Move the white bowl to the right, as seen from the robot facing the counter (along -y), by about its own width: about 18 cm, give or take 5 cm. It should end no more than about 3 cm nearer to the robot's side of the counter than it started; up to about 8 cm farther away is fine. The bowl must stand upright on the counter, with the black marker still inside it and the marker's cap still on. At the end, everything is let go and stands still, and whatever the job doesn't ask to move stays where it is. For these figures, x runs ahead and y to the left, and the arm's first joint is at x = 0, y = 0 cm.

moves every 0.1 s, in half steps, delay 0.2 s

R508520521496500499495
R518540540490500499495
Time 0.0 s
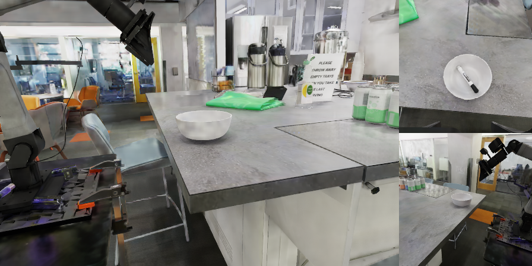C515 R467497424570568523532499405074

R527560557486502501491
R533578559485506502500
R539580546483510504500
R542584543483512504496
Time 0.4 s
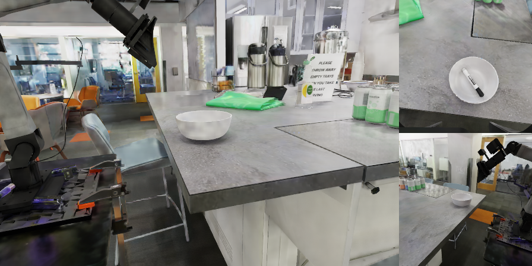C515 R468499431571567524536495407063

R543580545483510501494
R542574543484510499500
R542580543483508501496
R542580540483510501491
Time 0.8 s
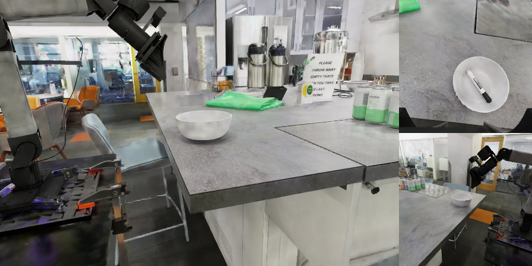C515 R473509440570569518535488407055

R540578536483508501500
R530564524487508502500
R526558516487508502493
R525550509490506502494
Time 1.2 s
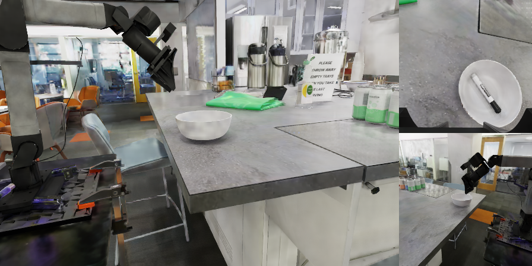C515 R478517446571569513534483407051

R525550509490506502500
R522550509490504502500
R519546509490504502500
R515542508492502503500
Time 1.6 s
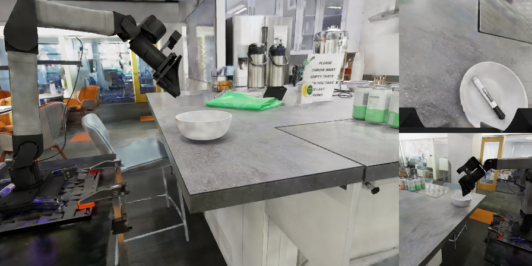C515 R482522449572569509532479407042

R513542506490502505500
R513542506490502505500
R513540506490502505500
R510532507492502503500
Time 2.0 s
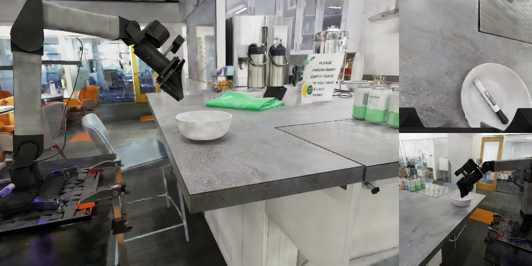C515 R484525450572569507531477408042

R509524505493502502500
R507516504
R506514503
R506516503
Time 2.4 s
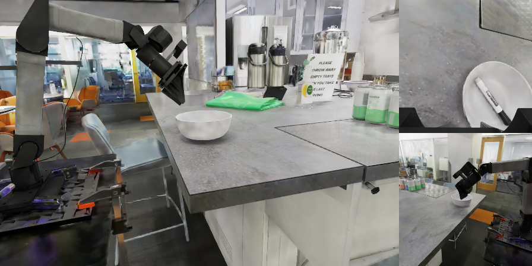C515 R485528451571570505531476408042

R506518503
R504518501
R501512501
R500504500
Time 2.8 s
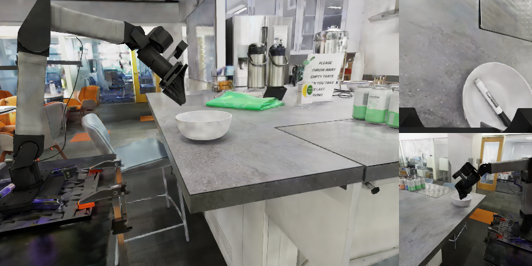C515 R486529451571570504530475408042

hold
hold
hold
hold
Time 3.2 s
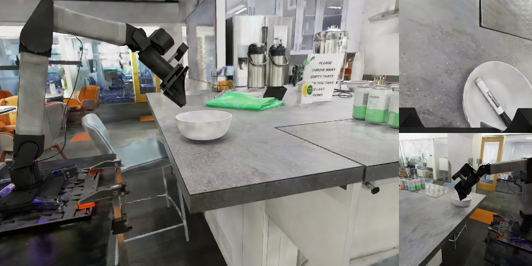C515 R486530451571570503530474408042

R521520500
R540540501
R545546501
R548550500
R545540498
R543530501
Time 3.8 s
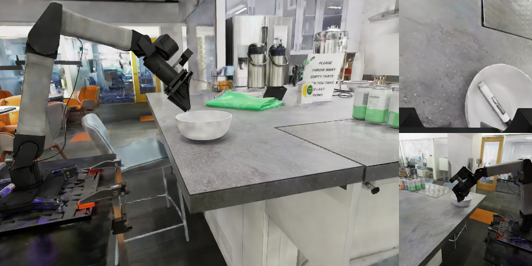C515 R490535452571570503530473408042

R536524502
R531518504504496498500
R523510502
R521508500
